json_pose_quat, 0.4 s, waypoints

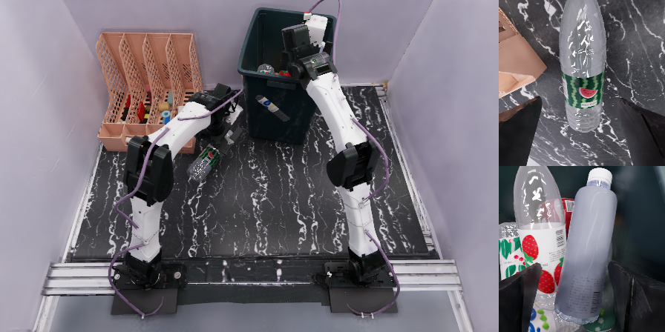R 576 -158 297, 85 -28 -45, -31 -95 1, 76. L 408 142 103, 32 3 -95, -53 -82 -21, 88. Camera -178 13 947, 51 0 -86, 0 -100 0
{"right": {"position": [0.576, -0.158, 0.297], "rotation": [0.086, 0.840, -0.133, 0.518], "gripper": 0.076}, "left": {"position": [0.408, 0.142, 0.103], "rotation": [0.063, -0.942, 0.292, -0.152], "gripper": 0.088}}

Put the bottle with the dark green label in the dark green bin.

{"right": {"position": [0.579, -0.148, 0.352], "rotation": [0.021, 0.807, -0.128, 0.576]}, "left": {"position": [0.406, 0.146, 0.088], "rotation": [0.036, -0.922, 0.290, -0.252], "gripper": 0.089}}
